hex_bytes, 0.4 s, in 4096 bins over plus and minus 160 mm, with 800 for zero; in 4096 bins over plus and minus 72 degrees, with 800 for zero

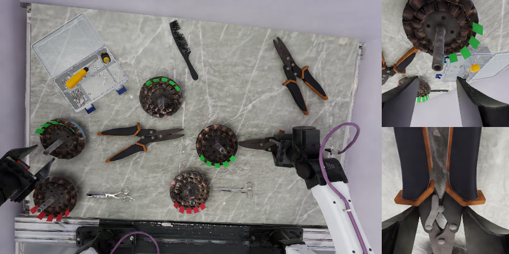R 360 760 -147, 25 97 6, -5 8 -100, 54. L -356 647 -148, 5 98 21, -69 -12 72, 50. Camera 804, 8 99 -11, 100 -8 0

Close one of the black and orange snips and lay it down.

7FE8017F78077FD800D788008008008008008006D7
